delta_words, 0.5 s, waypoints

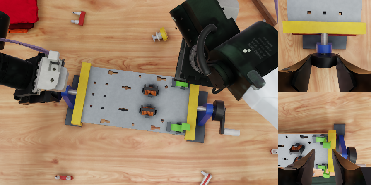R 105 579 186, -1 92 40, 99 7 -14, 33. L -184 645 167, 70 71 -8, -12 1 -99, 44. Camera 755, 0 97 24, 100 0 0

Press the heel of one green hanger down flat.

R right 6 up 2 near 4 tipnear 1 tipright 2 open 1 L right 0 tipaway 0 close 44
